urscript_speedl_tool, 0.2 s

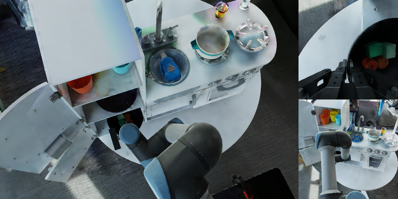R -88 1420 262, -5 98 17, -31 -17 93, 4. Camera 1119, 0 96 29, 100 0 0

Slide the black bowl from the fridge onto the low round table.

speedl(in_tool([0.000, -0.005, -0.002, 0.00, 0.00, 0.00]), a=5)
rq_move(255)
